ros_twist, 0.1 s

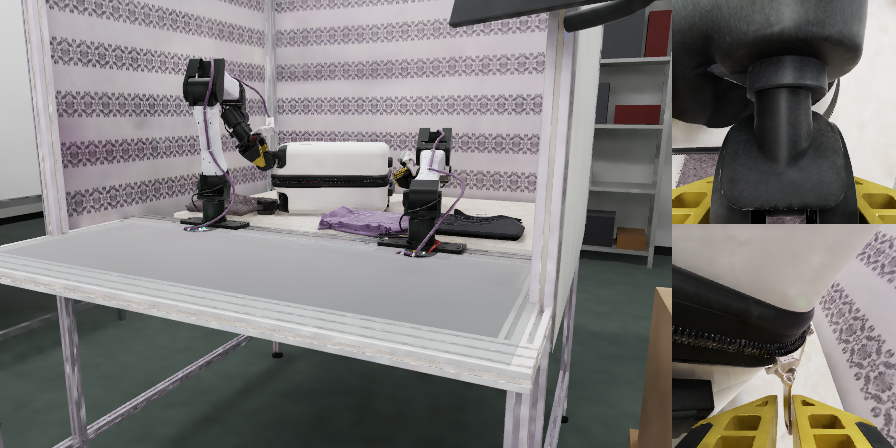R 602 -17 85, 20 97 -12, 80 -9 60, 5. L 224 283 159, 19 -54 -82, -95 -31 -2, 44. Camera -1213 -687 312, 88 44 -20, 45 -89 0

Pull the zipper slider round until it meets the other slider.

right_twist: {linear: {x: 0.013, y: 0.024, z: -0.003}, angular: {x: 0.11, y: -0.01, z: -0.03}}
right_gripper: {position: 0.000}
left_twist: {linear: {x: 0.001, y: -0.003, z: 0.000}, angular: {x: 0.00, y: 0.00, z: 0.00}}
left_gripper: {position: 0.000}
